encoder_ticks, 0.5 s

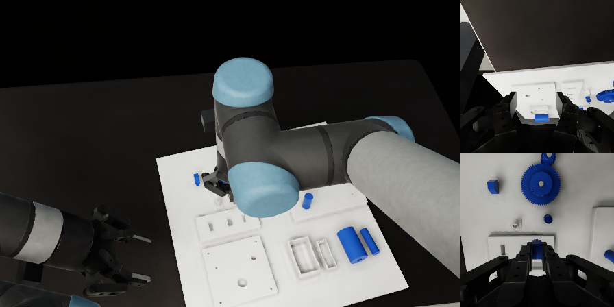R joints -171 -69 108 -128 -90 -5, 530 -33 77, 0 0 -100, 24 -97 0, 12. L joints -194 -81 139 -163 -130 -113, 402 130 98, 5 -67 -74, 100 7 0, 51. Camera 153 -10 755, 57 -1 -82, -2 -100 0
97,1260,3275,586,1024,1990,12,-157,1124,3632,192,574,764,51

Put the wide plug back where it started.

-104,1427,3068,628,1023,1790,0,-157,1124,3632,192,574,764,52
